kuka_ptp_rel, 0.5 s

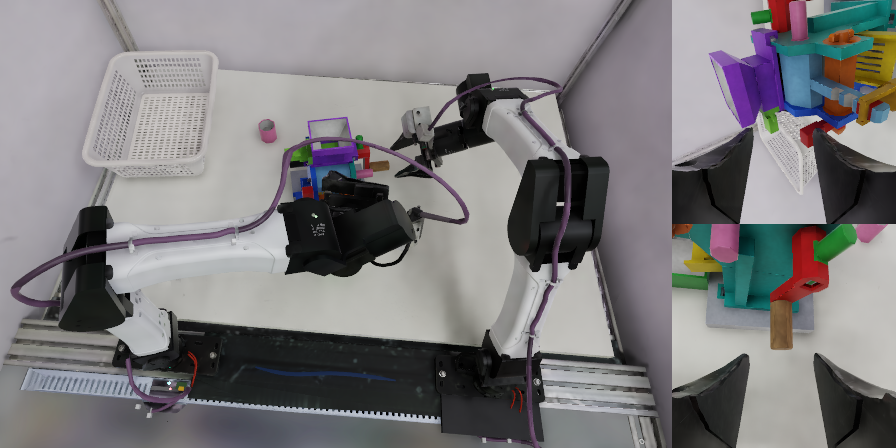R joints 8 118 96 -60 -62 -99, 400 -113 132, -6 88 -47, 94 21 27, 54. L joints -72 96 82 -44 -51 38, 250 5 235, 85 -9 -52, -52 0 -85, 49. Camera -122 -14 829, 46 2 -89, 7 -100 1

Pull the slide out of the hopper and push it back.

R: PTP_REL {A1 -0.17, A2 0.44, A3 1.14, A4 -1.73, A5 0.13, A6 -1.42}
R: GRIP(54.5)
L: PTP_REL {A1 -0.45, A2 -0.01, A3 0.44, A4 -0.92, A5 -0.20, A6 -0.61}
L: GRIP(50.1)
